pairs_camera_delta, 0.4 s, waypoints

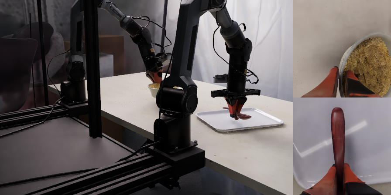R 291 53 1104, -1 97 25, 98 -4 19, 7. L 52 -49 1356, 32 94 -8, 27 -17 -95, 6. Camera 377, 0 -97 -26

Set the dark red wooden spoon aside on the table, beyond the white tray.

R: position x=+80 y=+36 z=-94 rotation rx=-0.1 ry=-16.8 rz=-4.6 grip=-7 | L: position x=+50 y=+10 z=+3 rotation rx=+0.3 ry=+1.4 rz=+0.6 grip=-6
